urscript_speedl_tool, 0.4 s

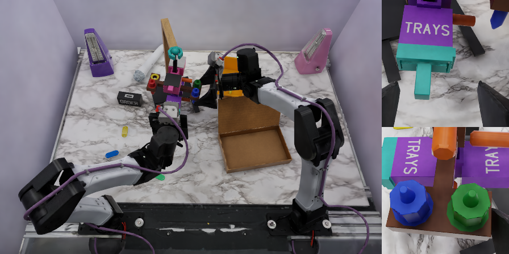R 36 770 585, -97 22 5, 7 6 100, 84. L -48 782 482, 11 17 98, 99 -6 -10, 60. Camera 936, 1 87 50, 100 -1 0

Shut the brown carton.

speedl(in_tool([-0.008, 0.002, -0.092, -0.35, -0.21, 0.27]), a=5) # right
rq_move(1) # right
speedl(in_tool([0.030, -0.074, -0.047, 0.04, -0.38, -0.12]), a=5) # left
rq_move(69) # left
